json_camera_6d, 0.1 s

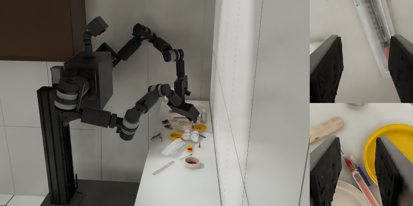R 208 90 1947, 51 52 69, 68 25 -69, 22. L 158 12 2083, 7 95 32, -28 33 -90, 30. Camera 800, 0 -94 -34
{"right": {"position": [0.208, 0.090, 1.947], "rotation": [0.530, -0.817, 0.225, 0.680, 0.252, -0.689], "gripper": 0.022}, "left": {"position": [0.158, 0.012, 2.083], "rotation": [0.957, 0.030, -0.288, -0.282, 0.326, -0.903], "gripper": 0.030}}

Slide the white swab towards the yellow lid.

{"right": {"position": [0.210, 0.091, 1.951], "rotation": [0.533, -0.817, 0.221, 0.679, 0.257, -0.688], "gripper": 0.022}, "left": {"position": [0.159, 0.012, 2.083], "rotation": [0.957, 0.031, -0.289, -0.283, 0.325, -0.902], "gripper": 0.030}}
